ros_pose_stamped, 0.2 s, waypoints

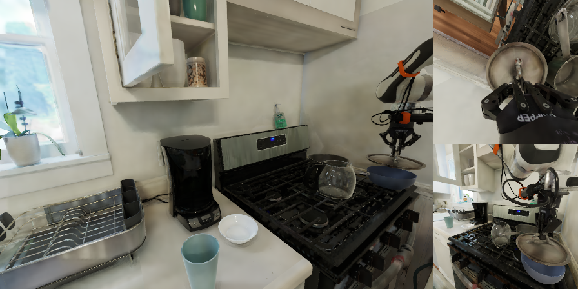R 314 -411 207, 0 1 -100, 88 47 1, 13. Camera 50 669 453, 85 -48 -22, -50 -87 -4
pose: {position: {x: 0.3140, y: -0.4112, z: 0.2072}, orientation: {x: -0.513, y: -0.858, z: -0.005, w: 0.001}}
gripper: {position: 0.0128}

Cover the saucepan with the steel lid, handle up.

pose: {position: {x: 0.3147, y: -0.4103, z: 0.2145}, orientation: {x: -0.514, y: -0.858, z: -0.003, w: 0.002}}
gripper: {position: 0.0000}
